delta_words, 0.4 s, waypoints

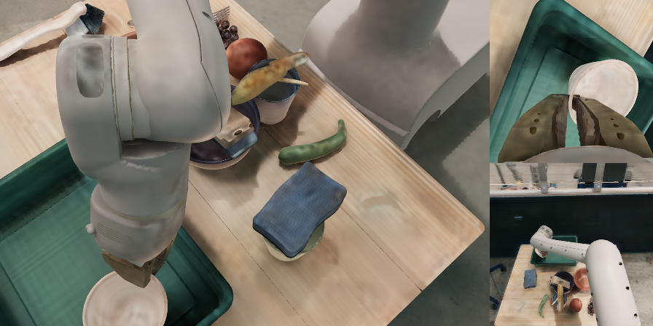R -122 512 111, -14 93 -33, -36 -36 -86, 6. Camera 597, 0 89 46, 100 0 0

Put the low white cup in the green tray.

R right 1 down 9 near 2 tipaway 0 close 3
